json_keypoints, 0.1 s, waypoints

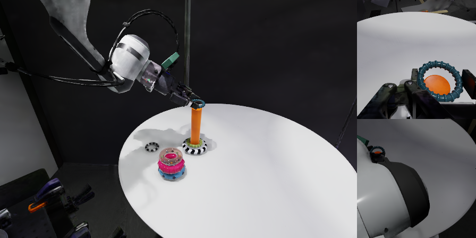R 687 -78 214, 51 -70 -50, -81 -59 0, 63. Camera 185 -493 500, 61 63 -48, 71 -70 -1
{"arm": {"points": [626.0, 6.4, 273.6, 720.7, -53.2, 213.6, 653.7, -102.1, 213.8]}}

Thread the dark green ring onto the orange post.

{"arm": {"points": [627.1, 3.8, 257.7, 706.1, -66.9, 197.4, 671.3, -92.5, 197.2]}}
